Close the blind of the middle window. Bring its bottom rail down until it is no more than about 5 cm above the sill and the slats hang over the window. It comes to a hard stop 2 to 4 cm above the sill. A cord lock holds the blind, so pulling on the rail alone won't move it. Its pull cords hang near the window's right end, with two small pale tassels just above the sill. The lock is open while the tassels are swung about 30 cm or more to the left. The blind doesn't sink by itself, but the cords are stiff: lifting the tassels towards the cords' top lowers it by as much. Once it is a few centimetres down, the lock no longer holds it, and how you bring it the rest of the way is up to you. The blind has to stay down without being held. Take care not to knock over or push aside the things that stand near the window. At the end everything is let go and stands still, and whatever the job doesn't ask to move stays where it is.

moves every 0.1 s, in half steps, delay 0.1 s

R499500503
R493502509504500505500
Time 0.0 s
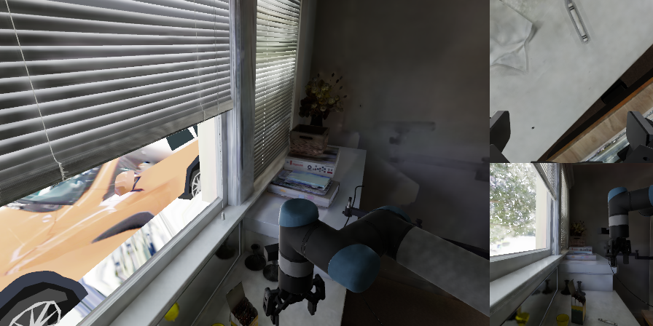C523 R530648359504600497596497529085

R483502522506498510500
R475504534511498517500
R468502543515496520500
R465502551519496525500
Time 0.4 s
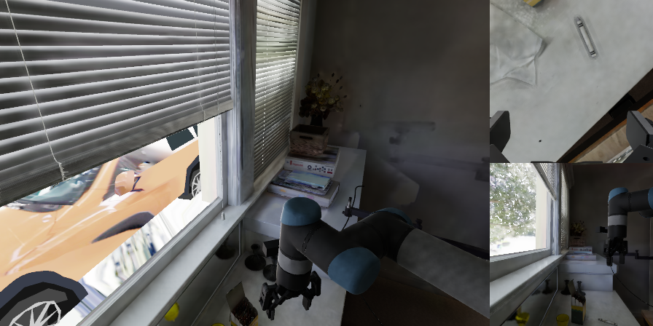C523 R527648364496600502595503530085

R462496559522494528500
R462492565527494530500
R464484569532492530500
R466476570534490531500
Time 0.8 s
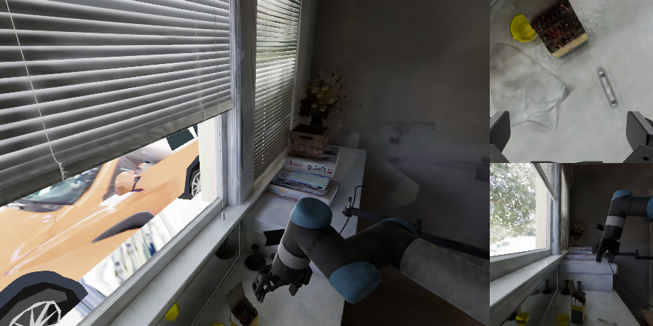C523 R520646375479596517593514535085

R468468569539488532500
R473462565540488529500
R479456560544488527500
R487450553545488525500
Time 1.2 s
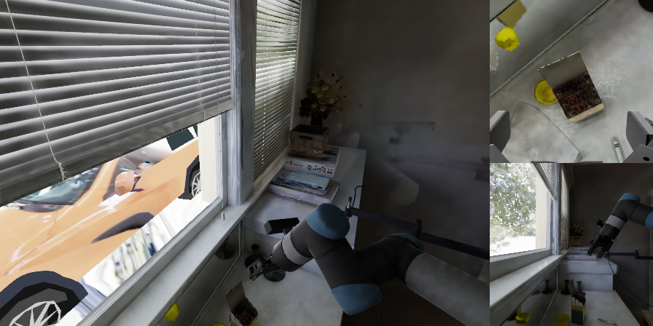C523 R514640388459583537586522546085

R491448547546488522500
R496446536546490518500
R501446528545490516500
R505448517545490514500
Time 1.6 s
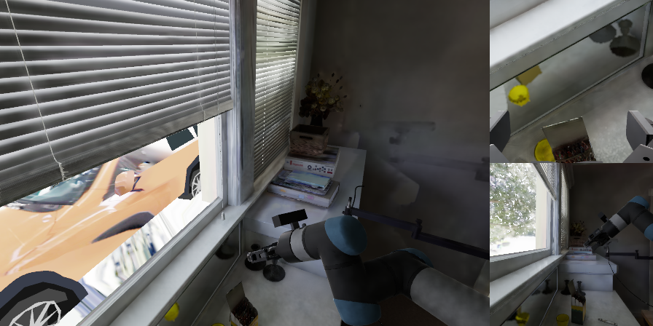C523 R512629396446563556580518558085

R507452512541490511500
R507458506537492506500
R507464501532494504500
R507472497526496505500
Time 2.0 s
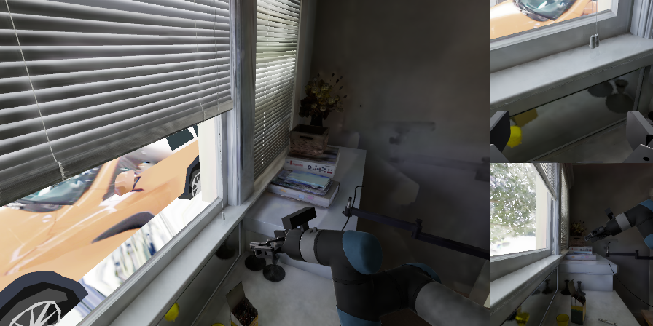C523 R513620398439543566575506566085

R507480495519496503500
R505490496512498502500
hold
R500504500
